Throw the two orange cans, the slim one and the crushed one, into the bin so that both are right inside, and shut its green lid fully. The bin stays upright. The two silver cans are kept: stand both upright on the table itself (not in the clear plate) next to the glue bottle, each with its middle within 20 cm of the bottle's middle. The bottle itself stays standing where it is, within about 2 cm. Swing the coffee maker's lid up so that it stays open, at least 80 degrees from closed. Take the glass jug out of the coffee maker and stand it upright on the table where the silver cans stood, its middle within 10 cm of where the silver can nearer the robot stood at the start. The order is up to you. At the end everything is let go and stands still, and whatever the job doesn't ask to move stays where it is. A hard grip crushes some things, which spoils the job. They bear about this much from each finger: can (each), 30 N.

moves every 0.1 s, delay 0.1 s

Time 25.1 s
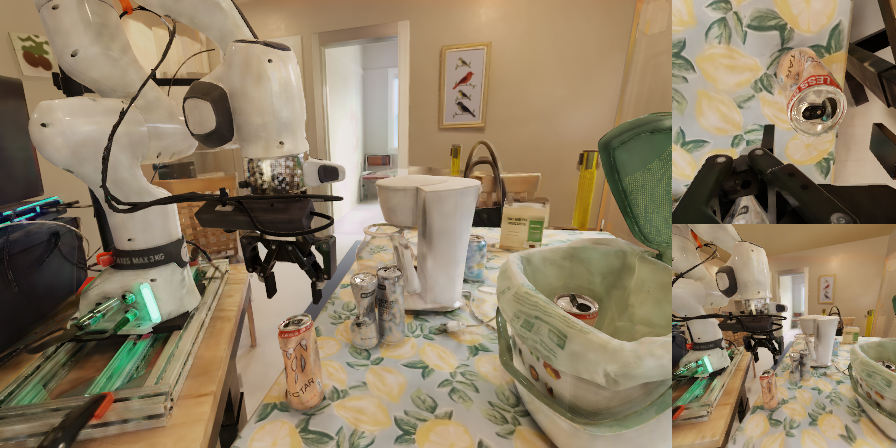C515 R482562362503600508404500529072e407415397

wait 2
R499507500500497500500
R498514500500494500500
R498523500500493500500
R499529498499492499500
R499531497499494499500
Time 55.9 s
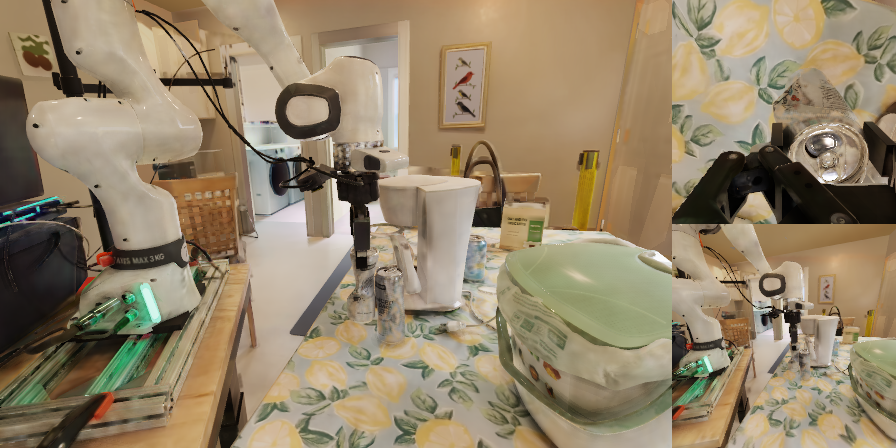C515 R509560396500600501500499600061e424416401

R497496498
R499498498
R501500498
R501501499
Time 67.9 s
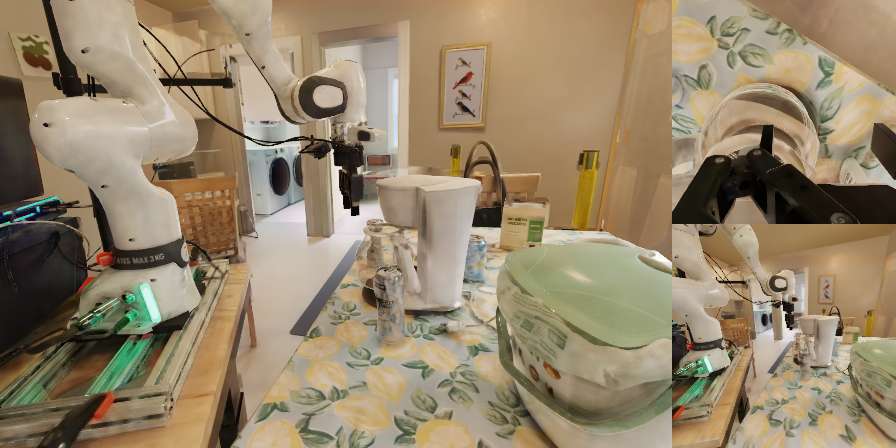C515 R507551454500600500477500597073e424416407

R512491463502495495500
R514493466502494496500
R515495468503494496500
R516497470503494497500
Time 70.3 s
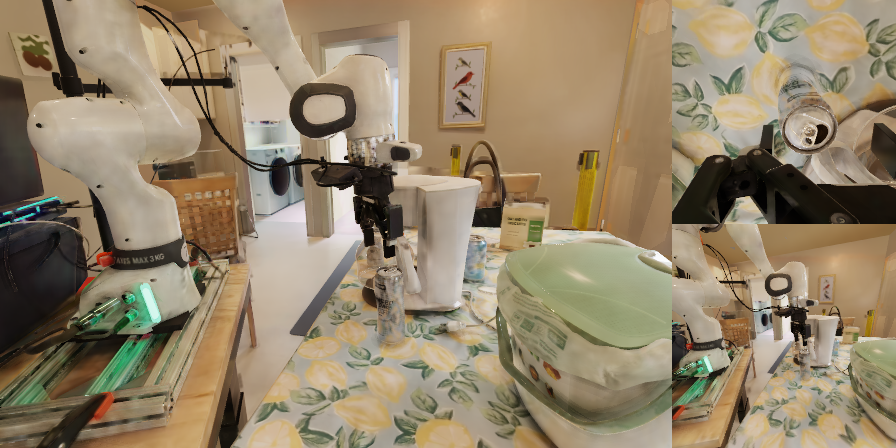C515 R519559401507600501459502591073e428416397

R518500506503498498500
R517499507502498498500
R517499507
R516499507
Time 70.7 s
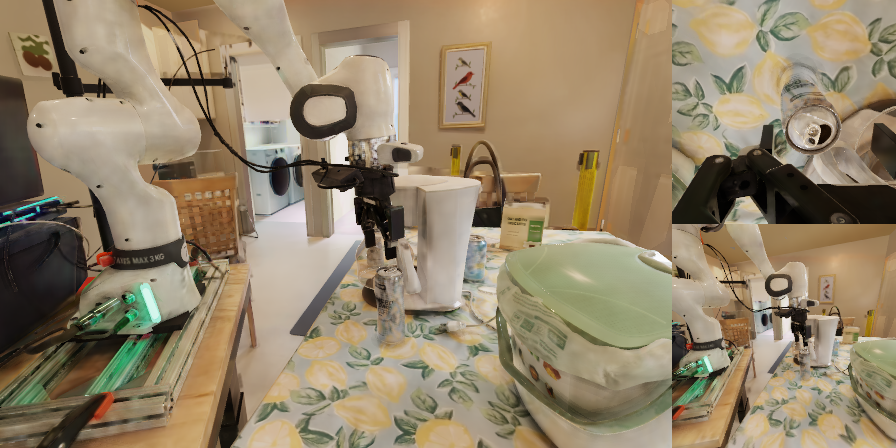C515 R520559401507600501459502591073e429416397

R514500506
R510501505
R505502503
R502501501
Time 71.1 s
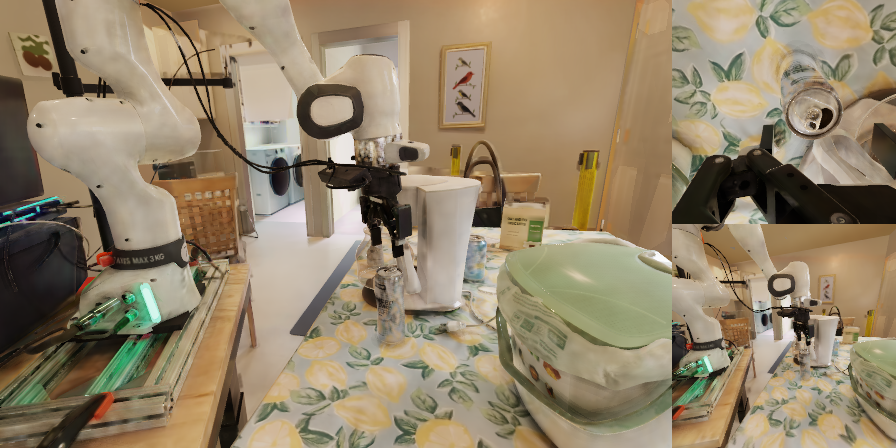C515 R523559402508600503458501591073e431417395

hold
hold
R498498500
R498498500
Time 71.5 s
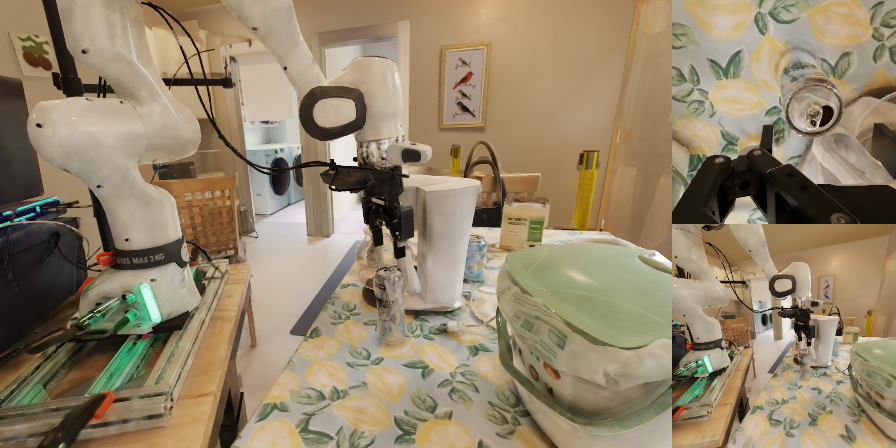C515 R524559402508600504458500591073e433417394

R498498500
R498498500
R498498500
R498498500
R498498499
R498499499
R498499499
R497500499
R497500499
R497501499
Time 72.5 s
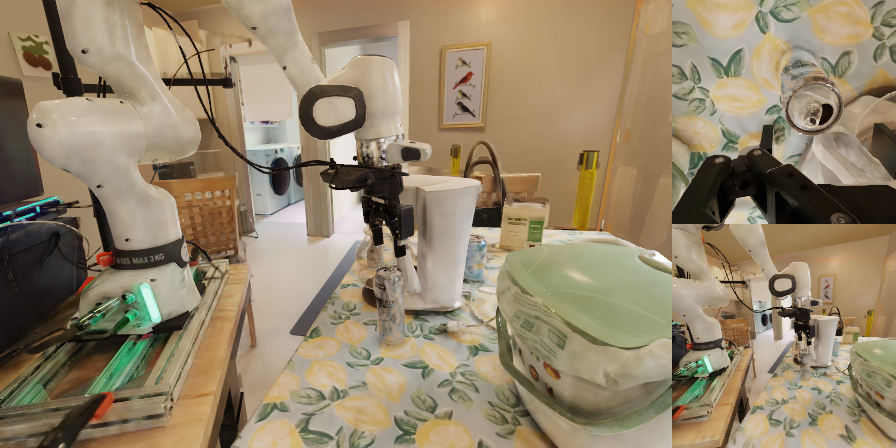C515 R524559402508600503457501590073e432417395

R498500500
hold
hold
hold
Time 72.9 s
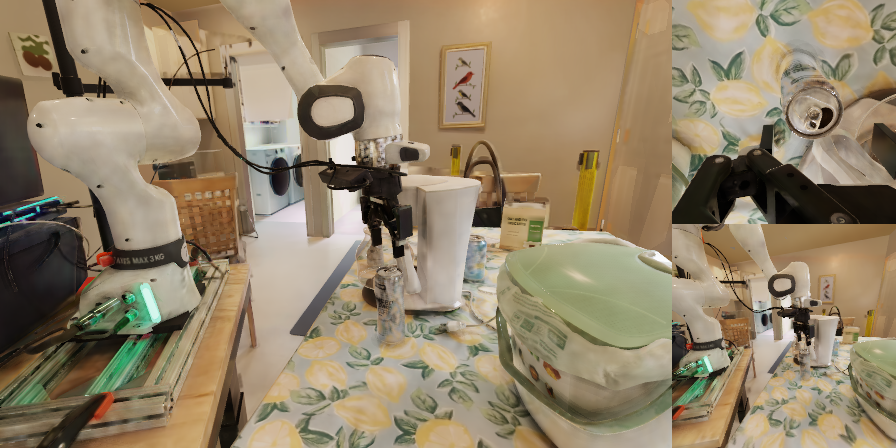C515 R523559402508600503457501590073e432417395

hold
R501508500501499501500
R502516500501497501500
R502524500501496500500
R504531501501496500500
R504534503502497500500
R505535505
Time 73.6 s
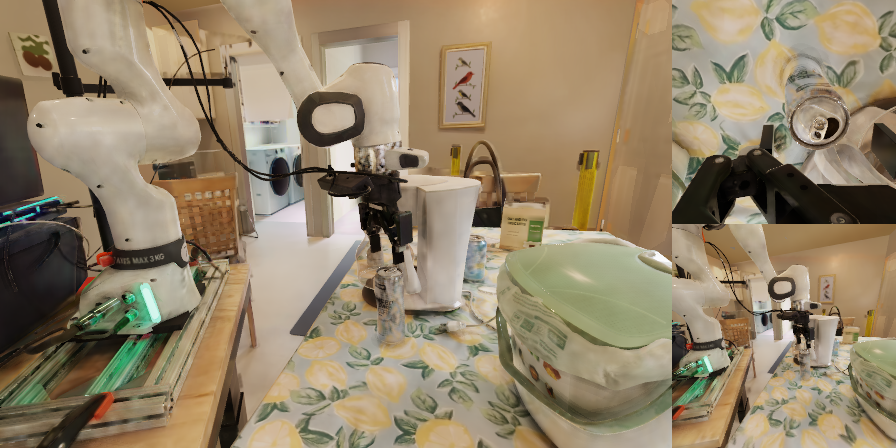C515 R523563401508600502454502589073e435418393

R505532505
R506528505
R507524505
R508520505
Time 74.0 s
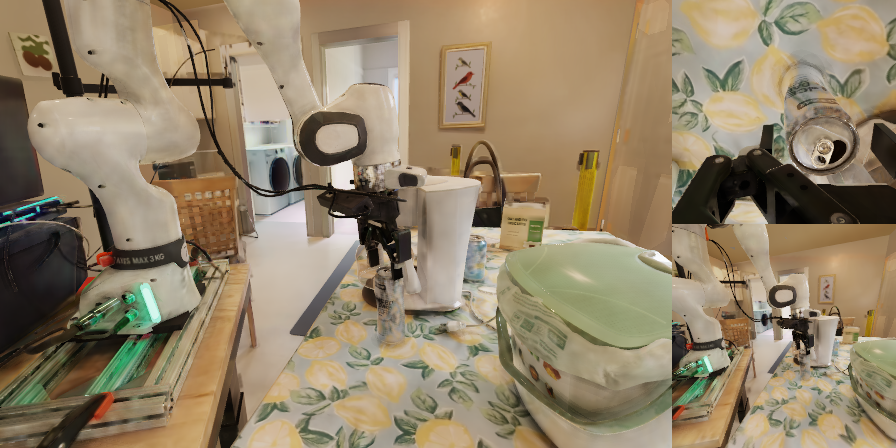C515 R522570401508600502453502588073e441420388

R508517505
R509514505
R509511505
R509509504
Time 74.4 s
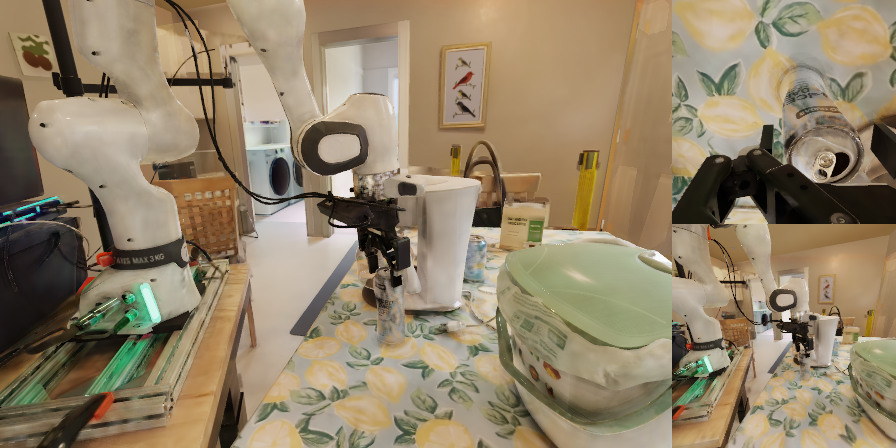C515 R522574401508600503453501588073e445422387

R508507504
R508507503
R508506503501501500483
R508506503501501500483
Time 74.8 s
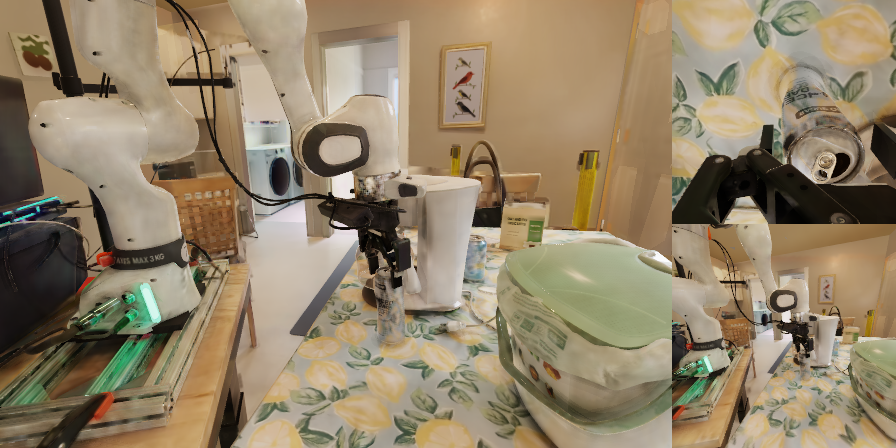C515 R522574401508600503453501588072e445422386

R507506503501500500485
R505505502
R501505501
R498505501
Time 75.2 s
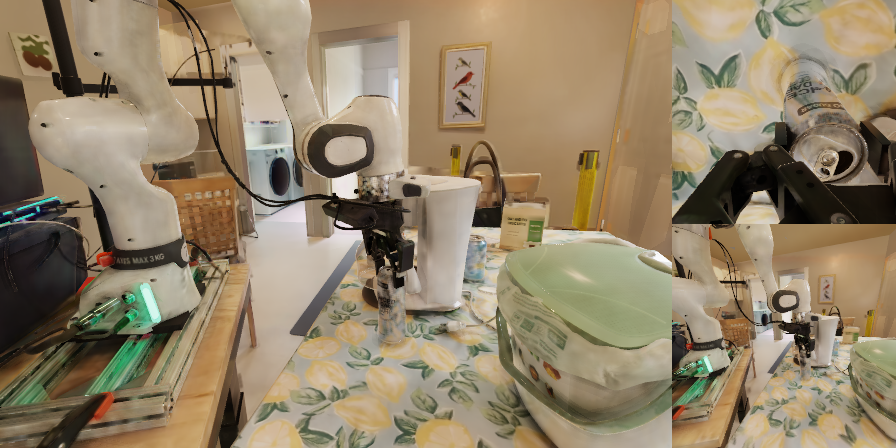C515 R524574402509600503453501588057e447423386

R497498501
R496491501
R496480501
R495469500
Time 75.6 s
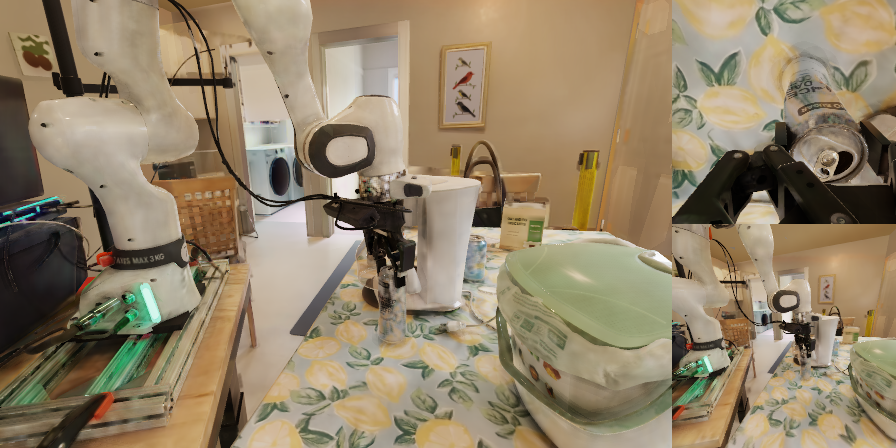C515 R525574402509600504454501589057e446423386

R495455496
R492445492498498502500
R490454491497498502500
R488467492497498501500
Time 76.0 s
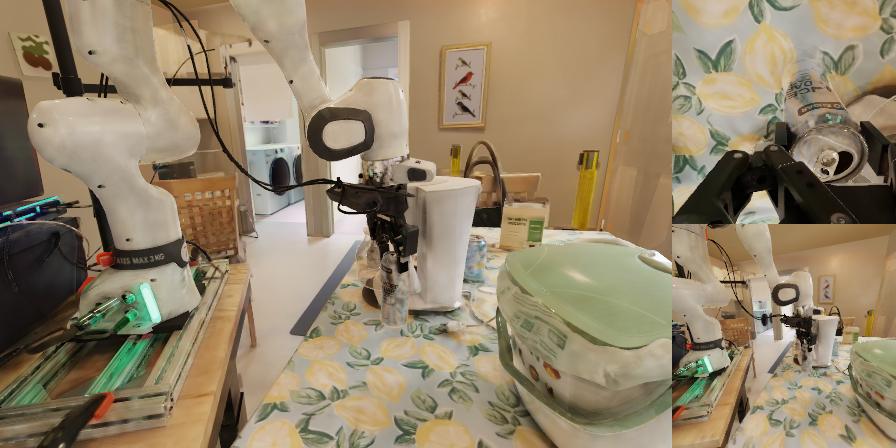C515 R527565404509599506455498589057e441420389

R487482493497498501500
R485492494498498502500
R485497494499498503500
R486497494499498503500
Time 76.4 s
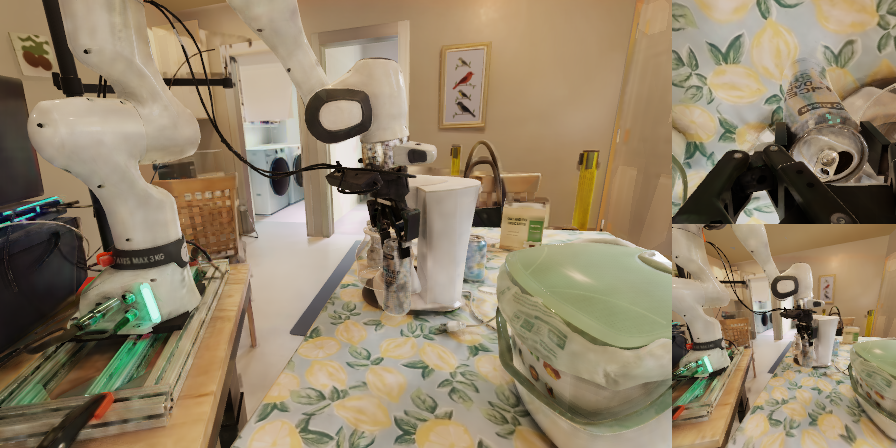C515 R527560403510599505455500589057e435418393

R489495495
R493495496
R496495498
R498497500
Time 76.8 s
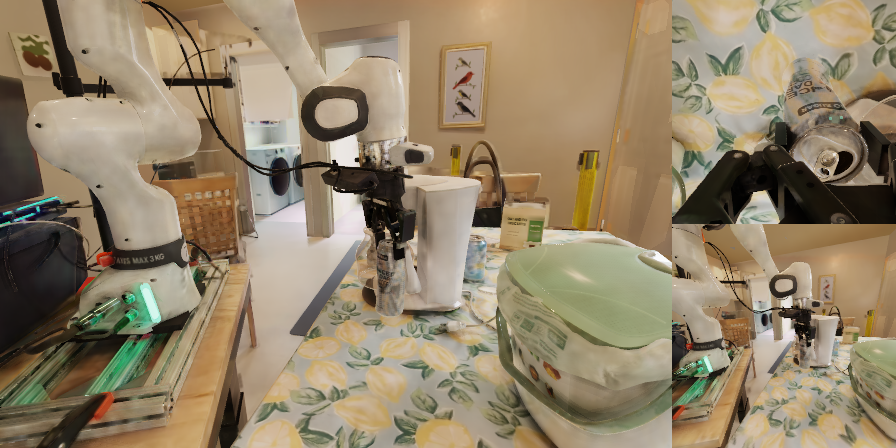C515 R524559402507600504454500589057e433417394

hold
hold
R501502500
R502502500
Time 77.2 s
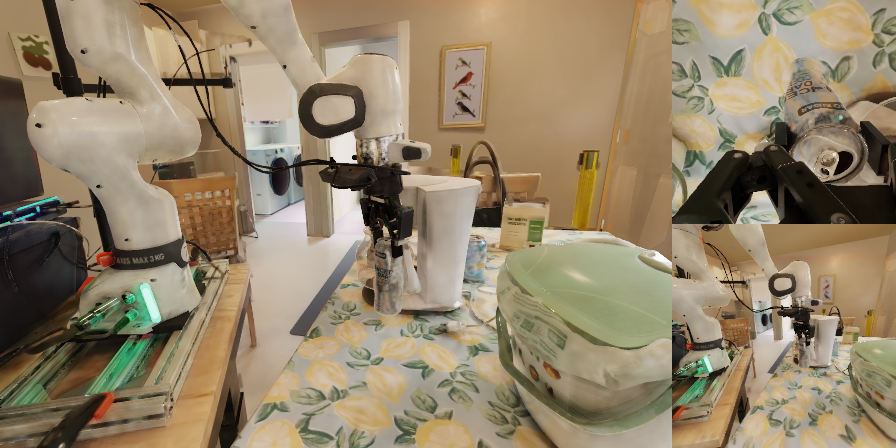C515 R523559402507600503453500588057e432417395

R502502500
R502502501
R502502501
R502502501
R502502501
R502502501
R502501501
R502501501
R503500500
R503499500
R503499500
R502499501
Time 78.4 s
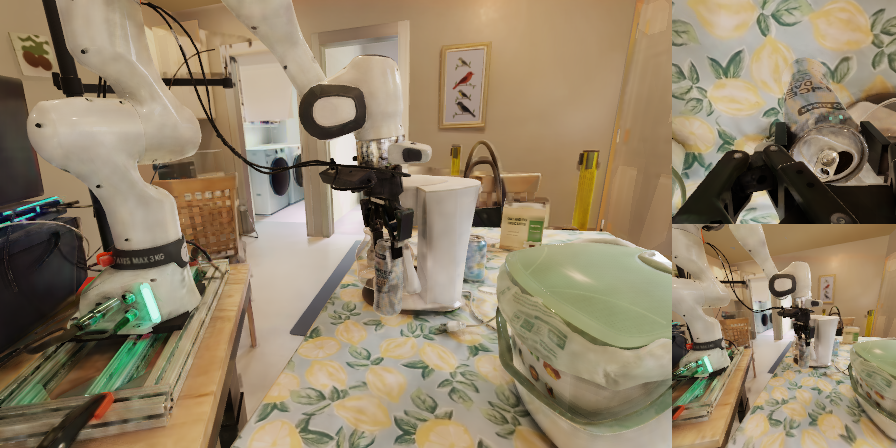C515 R523559402507600504454500589057e432417395

hold
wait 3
R493500507
R487500514
R476500523
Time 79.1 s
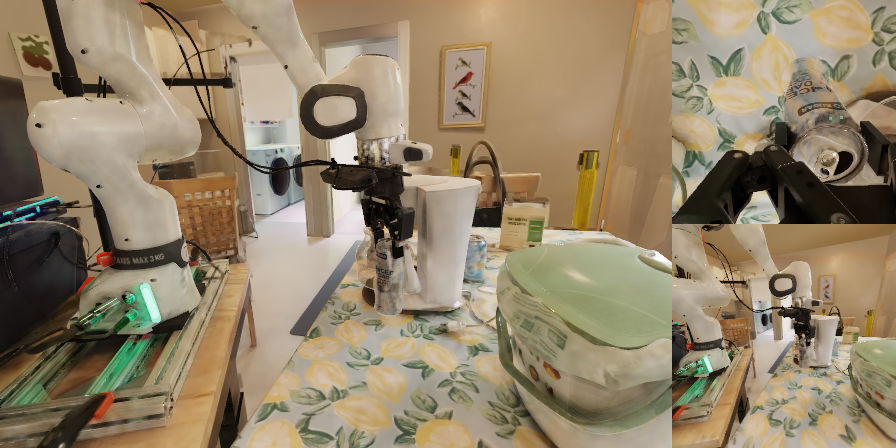C515 R524559402507600504454500589057e432417395

R466500528499498499500
R459498529498498499500
R456496526497498498500
R456496524496499497500
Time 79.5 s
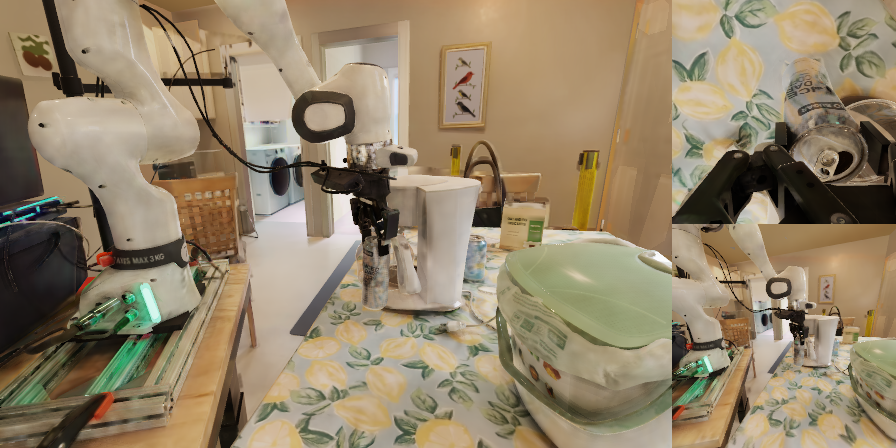C515 R516561412505600507452496588057e429417398

R457496523496499497500
R459497524496499497500
R461498525496499497500
R466499528496500496500
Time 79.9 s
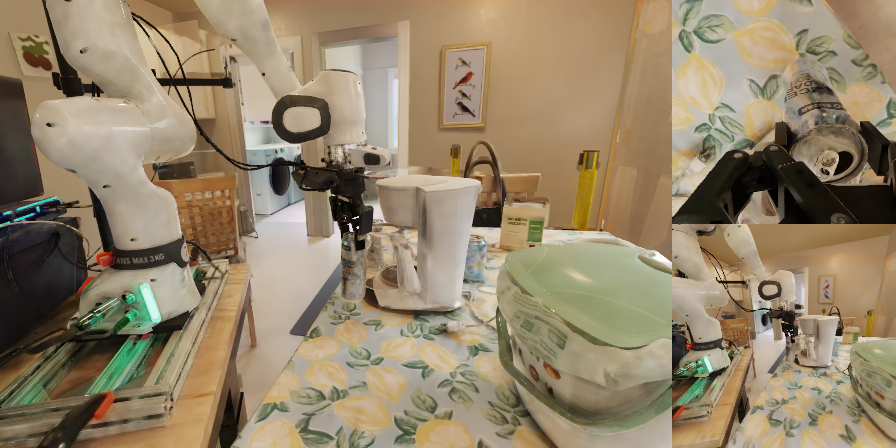C515 R505561422504600507450496587057e421416404

R470499530496501496500
R475500534497501497500
R480500536497501497500
R488500538498502497500
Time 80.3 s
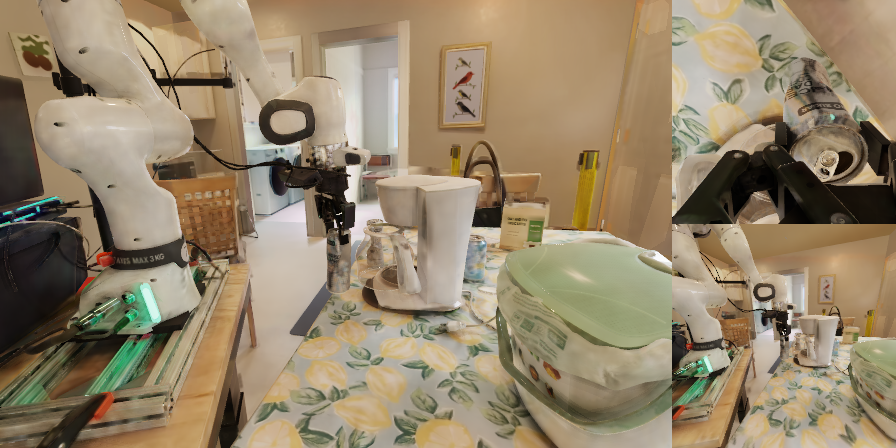C515 R497561434505600506447497585057e415416407

R494501540498502497500
R501501542498502498500
R507502544
R514504545500501500500
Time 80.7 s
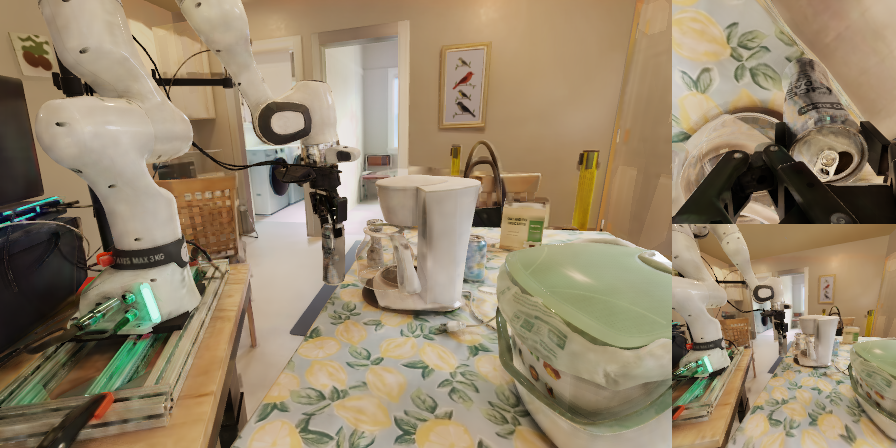C515 R495561446507600504447501584057e416416409

R519505545
R523506545502502501500
R525507546503502502500
R527508546504502503500
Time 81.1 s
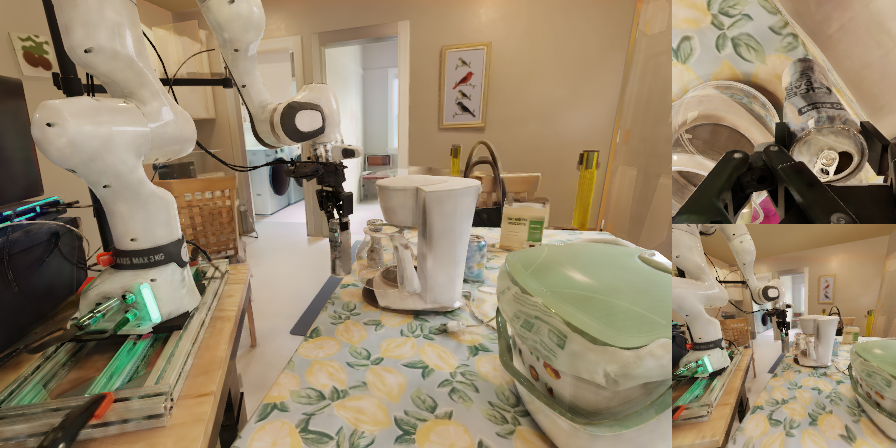C515 R500561458510599502445504583057e427417406

R527509544503502504500
R529510541501502504500
R530511540500502503500
R531513537499502502500
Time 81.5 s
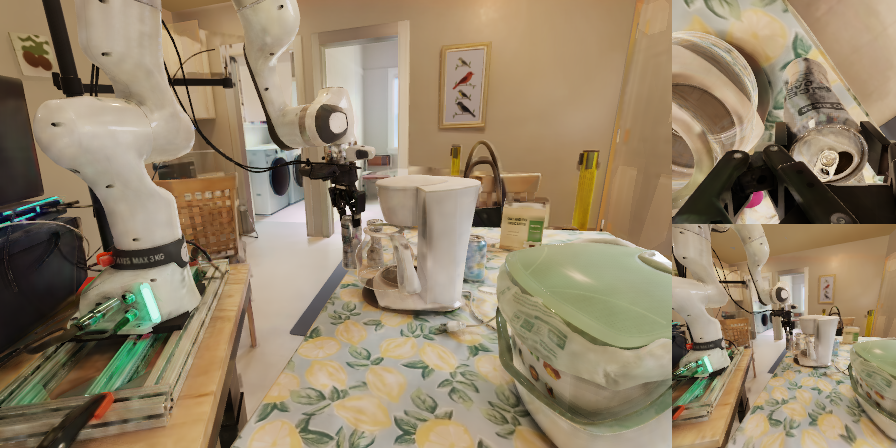C515 R508563470509599506444500583057e445422400

R531514533
R524512523
R520514518498501501500
R516515513
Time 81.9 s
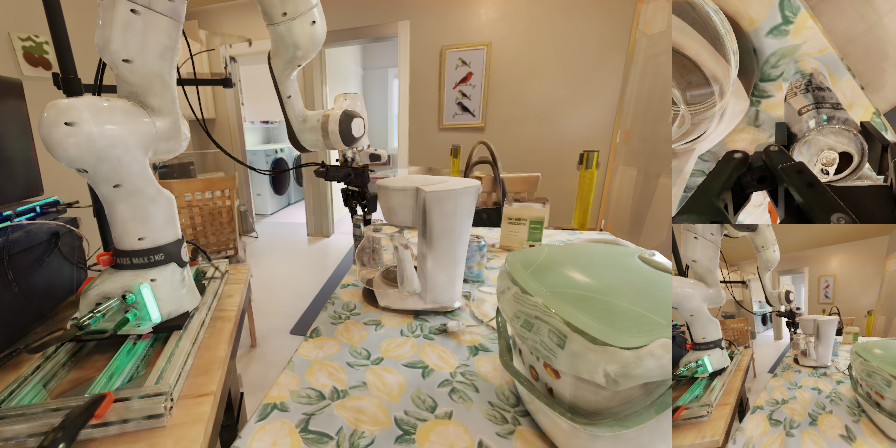C515 R516566480507599507444499583057e457429401

R513514510
R509514507497502500500
R506514504497502500500
R504512502497502499500
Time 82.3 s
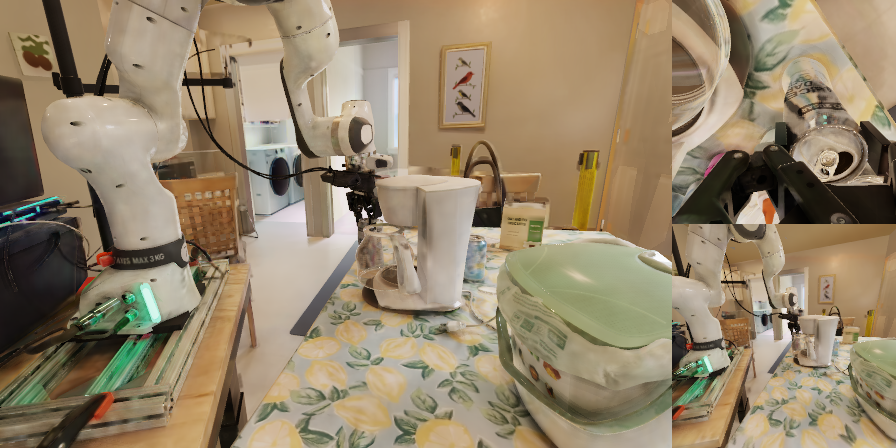C515 R519570483506600507443498582057e463434402

R503508500497502499500
R502507499497502499500
R502507499498502499500
R502508499498502499500
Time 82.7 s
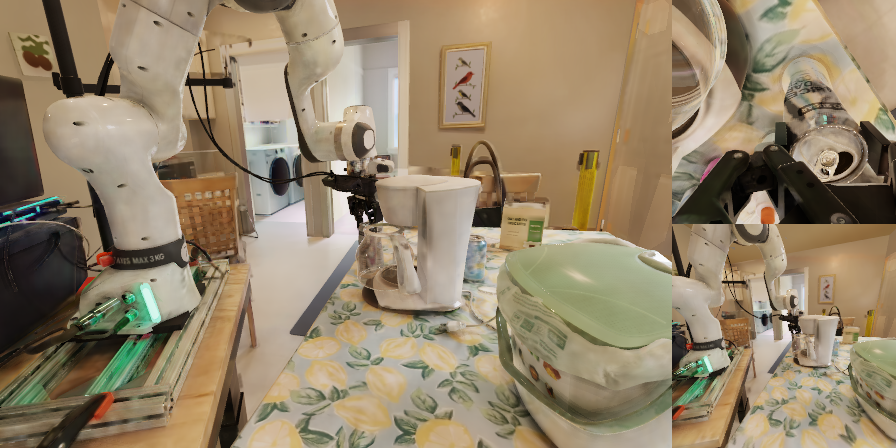C515 R520573483506600507443498582057e466436403

R501509500498502498500
R501507500498502498500
R501505501498502498500
R500505500
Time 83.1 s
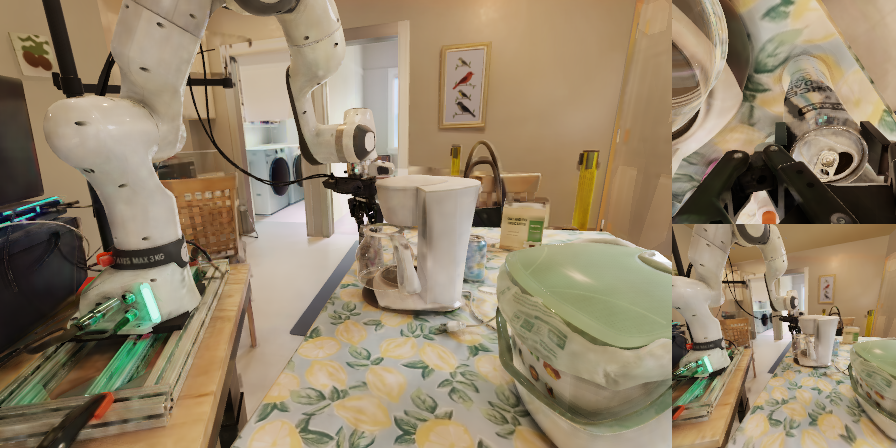C515 R520574483506600506443499582057e466436403

R500505499
R499505499499502499520
R499505498499502500520
R499505498499502500518
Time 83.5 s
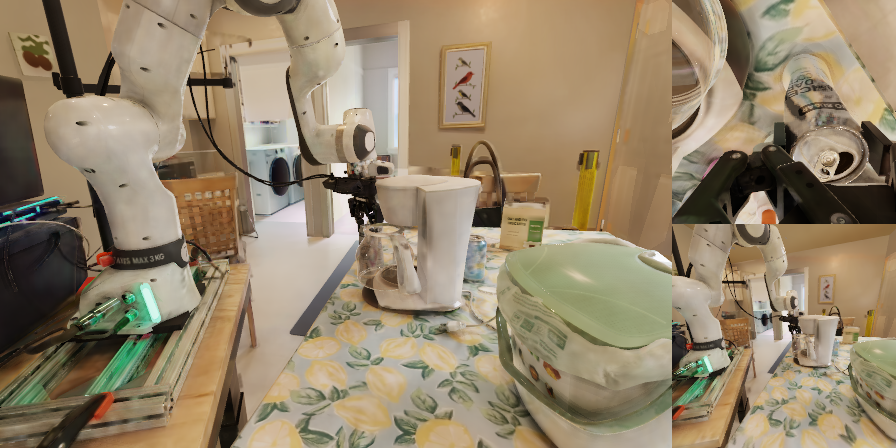C515 R520575483507600505443500582063e466437404

R500502500499501500508
R501498501
R502495502
R502495501
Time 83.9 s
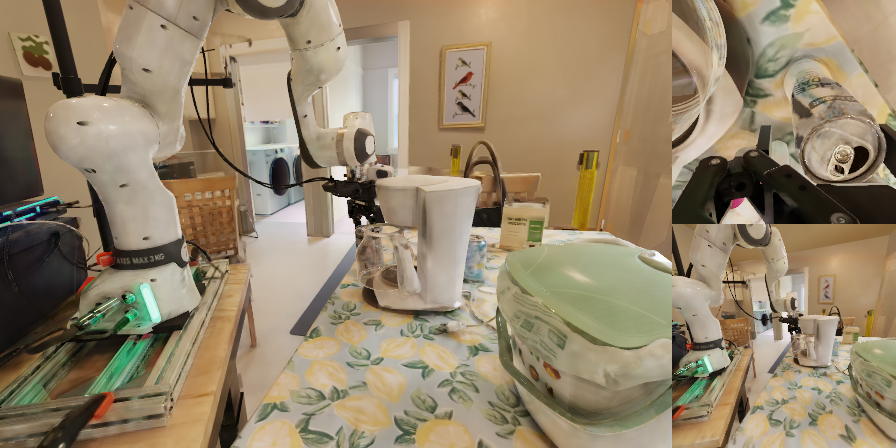C515 R520577483506600505444500583077e467438404

R501496499
R500497498
R499498497
R498498497
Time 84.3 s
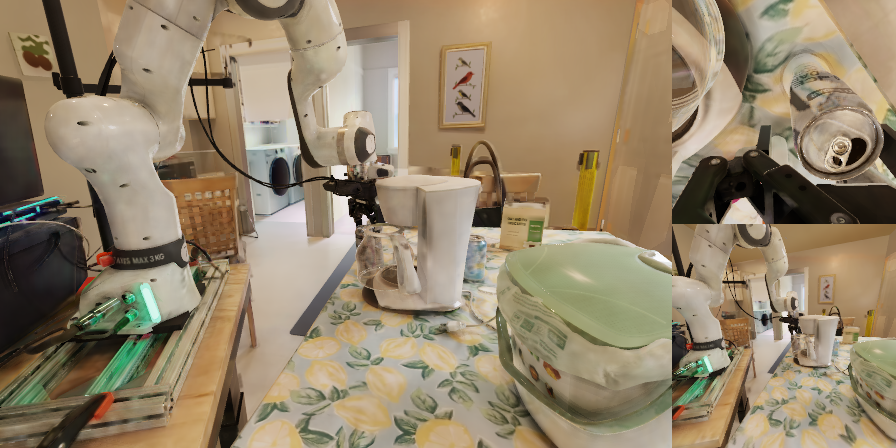C515 R521576483507600505444500583077e467438404

R499498498
R499498498
R499498499
R499498499
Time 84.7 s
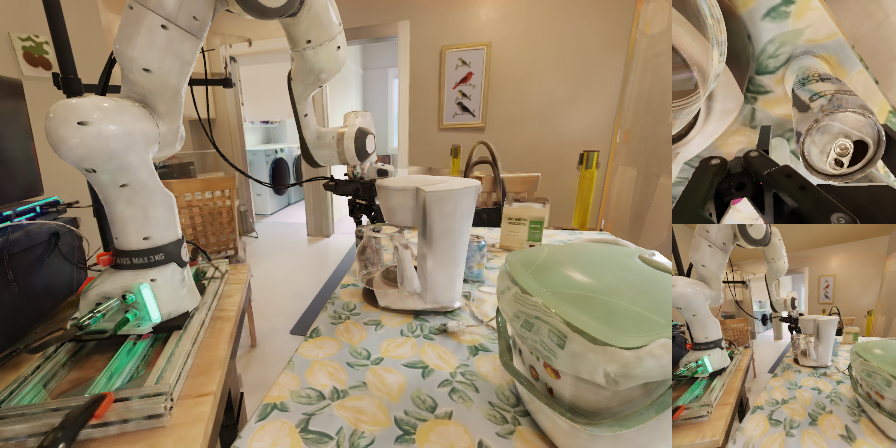C515 R520576483507600504445500583077e467438404

R499498500
R498499500
hold
R498500499
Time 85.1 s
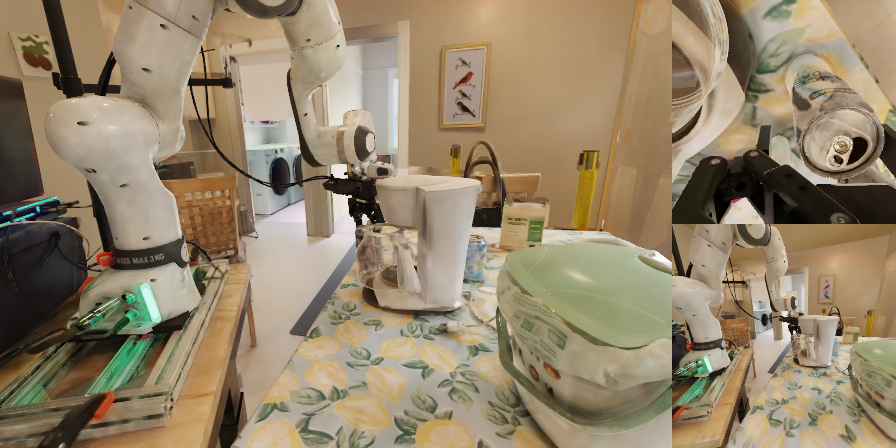C515 R521575483507600504444501583077e467437404

R498501499
R498501499
R498501499
hold
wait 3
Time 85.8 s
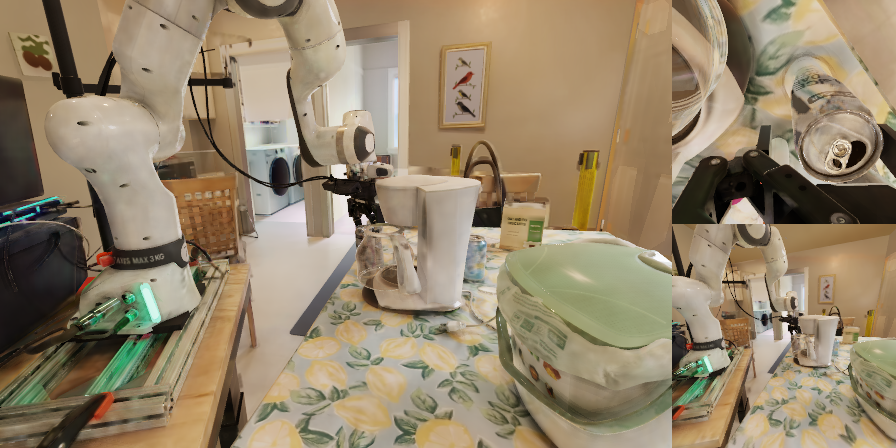C515 R520576483507600504444501583077e467437404

hold
R501490500
R501481500
R501469500
R500460498
R499459491500505495500
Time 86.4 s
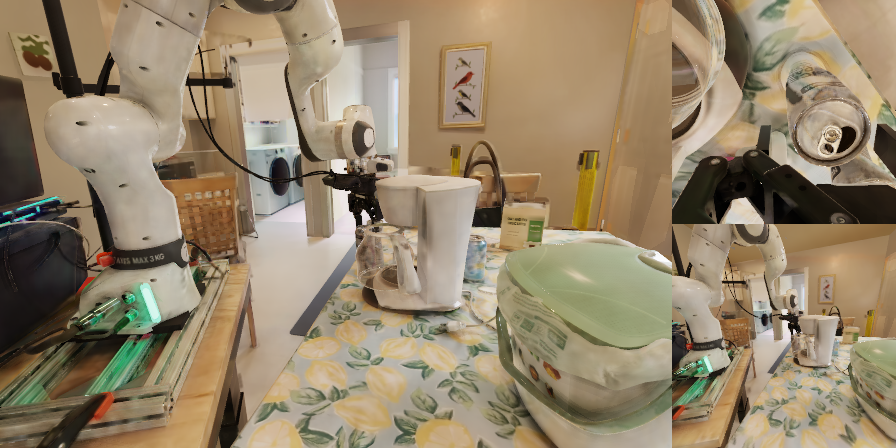C515 R520571484507600505446500584077e464435404

R498461485501511491500
R494467476501517487500
R492471472502520485500
R490475467503522483460
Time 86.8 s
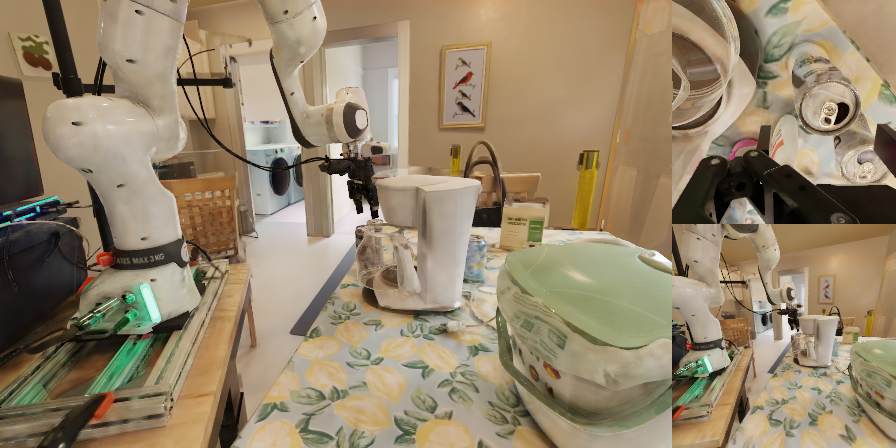C515 R520560481514599504455503589077e454427403

R492478464503522482460
R492480463503522482460
R491481465503522482460
R492481467504522482460
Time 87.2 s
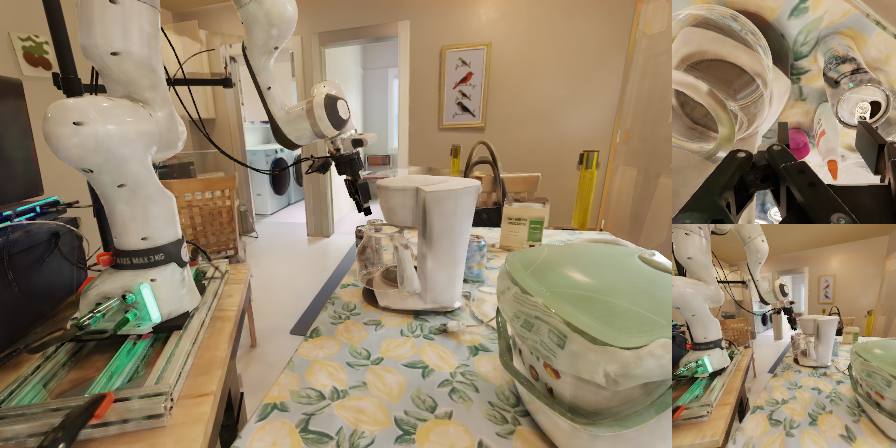C515 R518555471529596500478507597048e439420404

R492481468504521482460
R494480469505521482467
R495480470505521483478
R500478472505520483488
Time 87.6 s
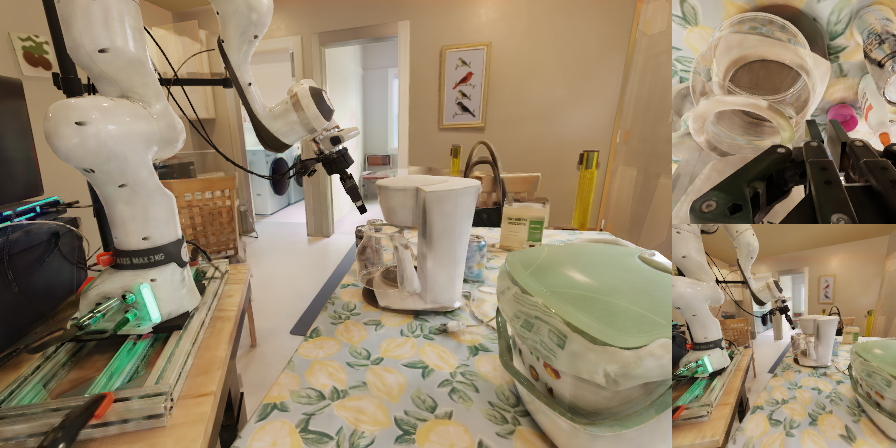C515 R516551460544590492503507600007e427417405

R504478473504520483500
R510478479503515487500
R515479484501510491500
R518480491501504495500
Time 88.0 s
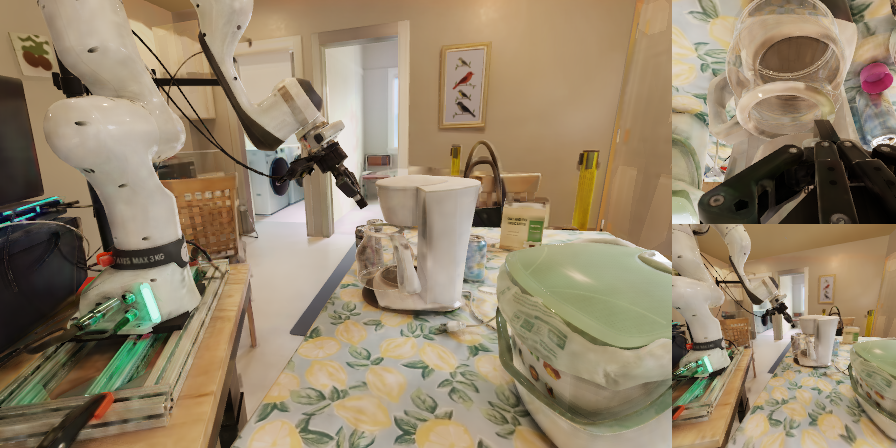C515 R516545452554583486523502597000e417415405

R518481495500502497500
R515482499
R513482502
R510482504
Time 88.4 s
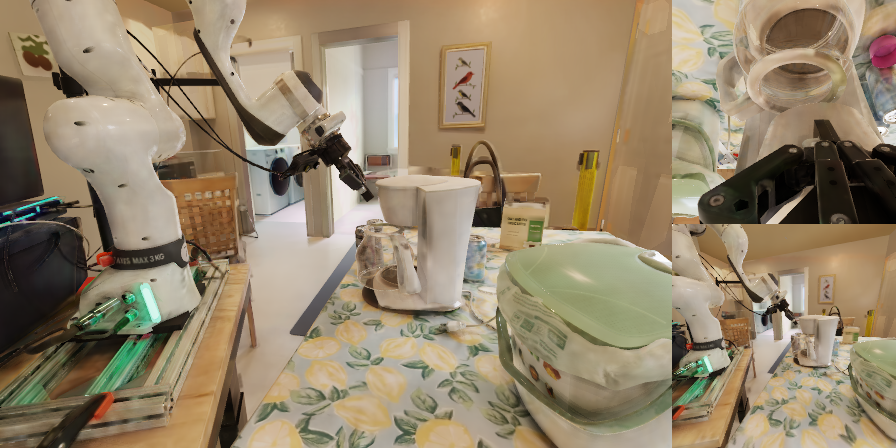C515 R520540449556581484528500596000e412415405

R508482505499497500500
R505482506499496500500
R504482506499496500500
R505478505499497500500
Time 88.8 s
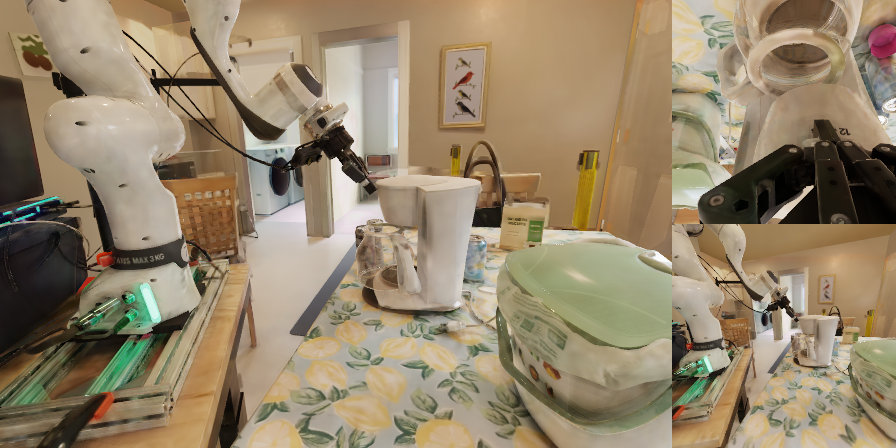C515 R521535449556581484528499596000e409415405

R506475504499497500500
R509468503498497500500
R511463502498497499500
R515457501498497499500
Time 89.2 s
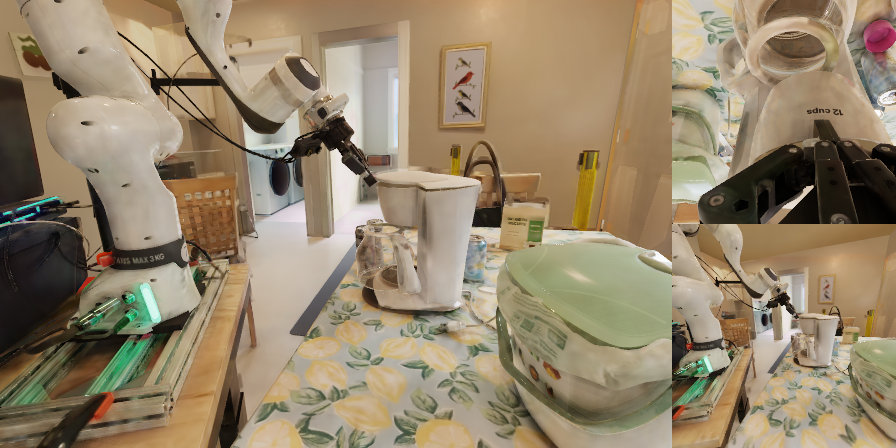C515 R521530449556582485528499596000e404415404

R517454501498497500500
R521453500498497500500
R524453500498497501500
R527456499498497501500
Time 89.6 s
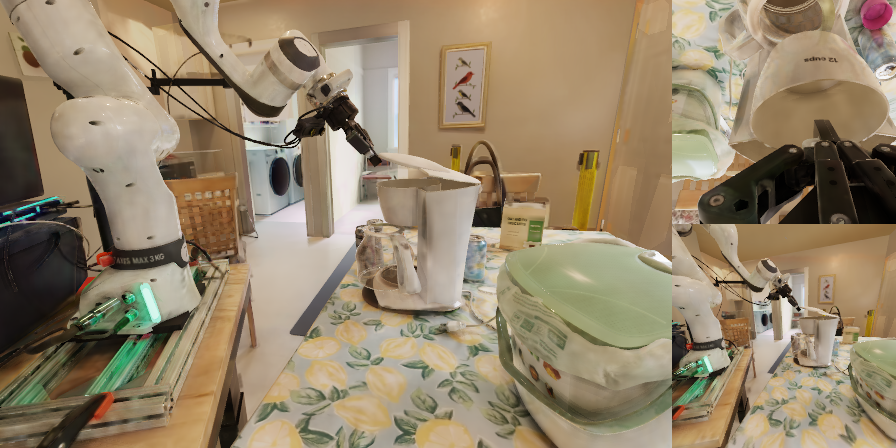C515 R525517447557581485528498596000e399416402

R529459499498497501500
R532462499498497502500
R534464498498497502500
R536466498498497502500
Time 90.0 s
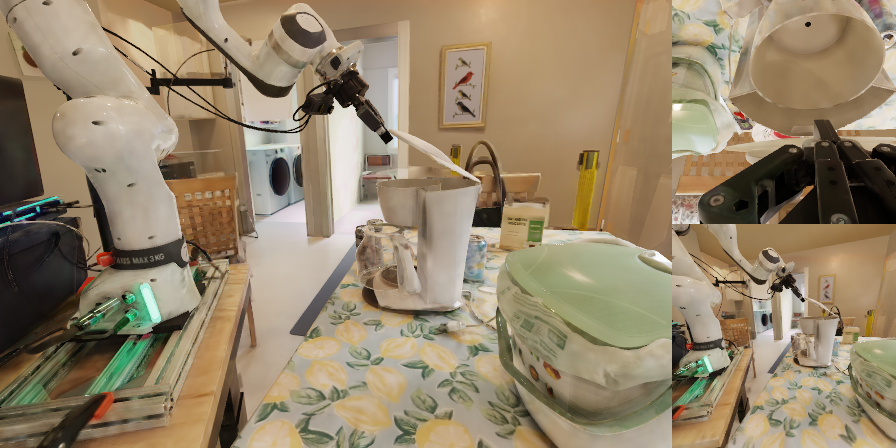C515 R532505445558580484528498596000e397416400

R539469498498497503500
R542472499498497503500
R546475499499497503500
R549478498499497503500
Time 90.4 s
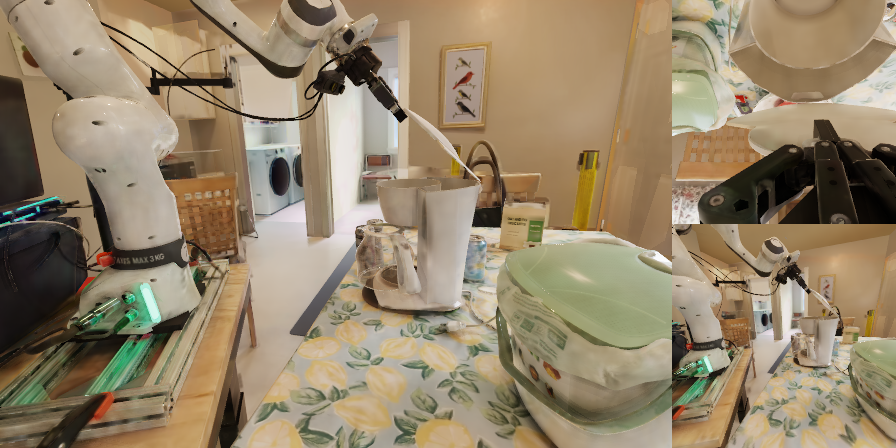C515 R538495443559580484528498596000e399415399

R552480496499497504500
R554483495498497504500
R556485494498497504500
R558488493498497503500
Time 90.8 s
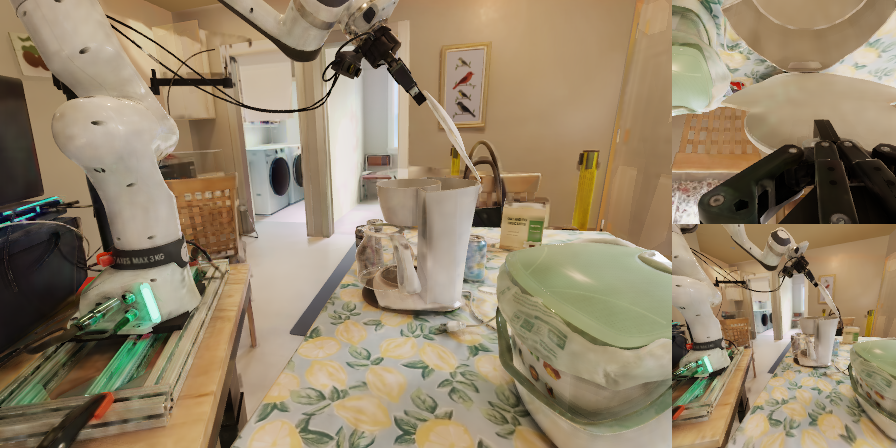C515 R548486441558580485527498596000e405415399

R560491493499498503500
R561495492499498503500
R562497492498498503500
R560501492498498503500
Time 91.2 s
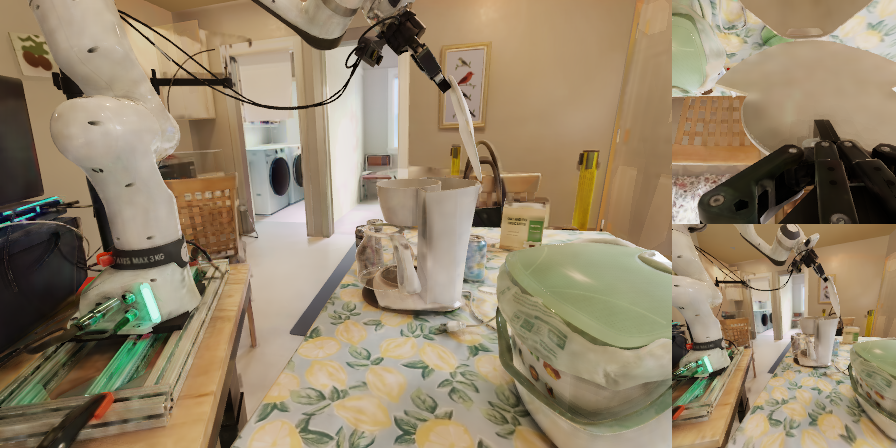C515 R562480437558580485527498596000e416415400

R556504493498498503500
R550506493498498503500
R539507495498498502500
R535508495497498502500
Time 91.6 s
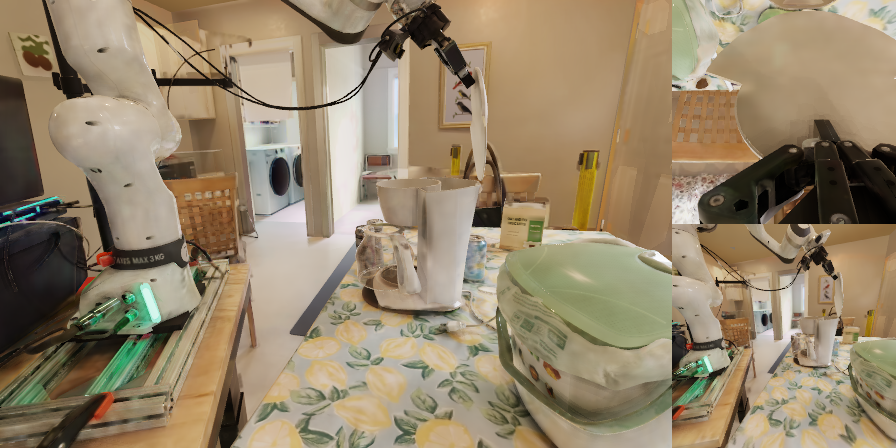C515 R573479435557581486527498596000e426416400

R531508495497498502500
R529508495497498502500
R528508494497498501500
R527508493497498501500
